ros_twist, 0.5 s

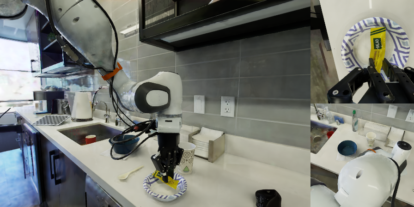R 495 -136 62, -3 -1 -100, 99 -12 -3, 19. Camera 107 -435 359, 73 67 -10, 68 -74 0

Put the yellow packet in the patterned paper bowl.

twist: {linear: {x: -0.001, y: 0.000, z: -0.029}, angular: {x: 0.00, y: 0.00, z: 0.00}}
gripper: {position: 0.000}
